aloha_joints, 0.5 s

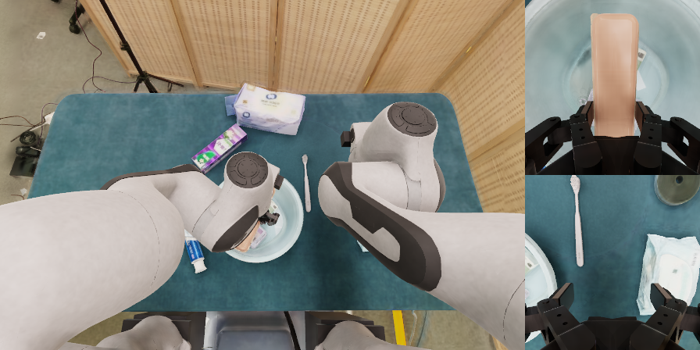R joints 5 -15 -2 -158 -1 143 -43, 380 -227 171, 0 0 -100, 4 -100 0, 85. L joints -6 1 -30 -156 1 157 -59, 325 10 94, 0 0 -100, -39 -92 0, 47. Camera 144 -17 859, 36 1 -93, 3 -100 0
[-0.111, 0.017, -0.523, -2.719, 0.019, 2.739, -1.031, 0.56, 0.087, -0.270, -0.033, -2.762, -0.014, 2.490, -0.753, 1.00]

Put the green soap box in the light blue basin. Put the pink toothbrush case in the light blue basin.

[-0.121, 0.137, -0.480, -2.679, 0.171, 2.793, -1.135, 0.08, 0.084, -0.270, -0.026, -2.762, -0.013, 2.490, -0.753, 1.00]
